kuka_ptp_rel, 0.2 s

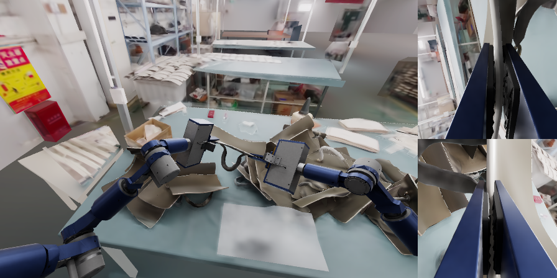R joints -69 50 70 -122 52 52 -41, 578 -165 314, 70 60 -38, 68 -41 61, 1. L joints -121 -102 144 -99 6 67 68, 643 -23 341, 71 -54 -46, -33 32 -89, 4. Torso joints 600. Base. Camera 114 2 753, 79 0 -61, 0 -100 1

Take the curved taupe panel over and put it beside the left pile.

R: PTP_REL {A1 0.00, A2 0.00, A3 0.01, A4 -0.21, A5 0.02, A6 0.00, A7 -0.48}
R: GRIP(30.0)
L: PTP_REL {A1 0.00, A2 0.00, A3 0.00, A4 0.14, A5 0.00, A6 -0.02, A7 0.41}
L: GRIP(0.0)
